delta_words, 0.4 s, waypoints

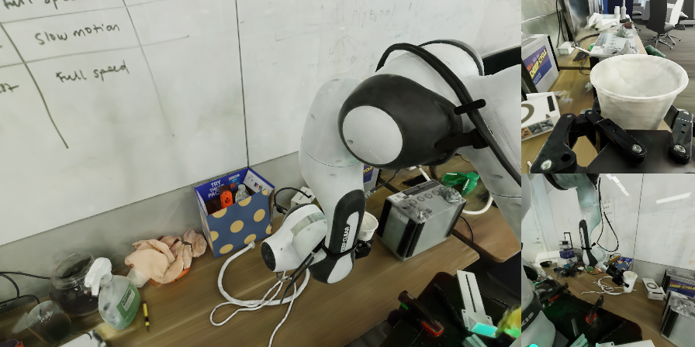R 274 676 602, 81 32 48, 51 1 -86, 80. Camera 902, -2 59 80, 100 4 0

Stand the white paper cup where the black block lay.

R down 120 away 10 ccw 2 tipright 1 open 1
